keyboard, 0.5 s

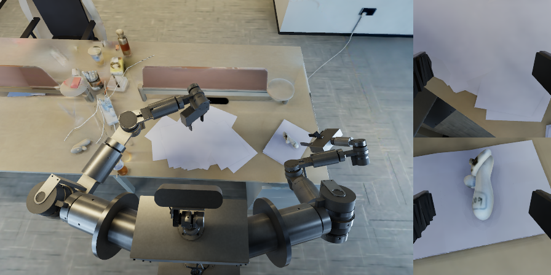R 585 1218 664, -45 76 47, 72 0 70, 75. L -57 1142 724, 1 100 0, 72 0 69, 80. Camera 1362, 0 87 49, 100 0 0

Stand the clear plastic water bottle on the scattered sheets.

L> a26 f6 s1 k4
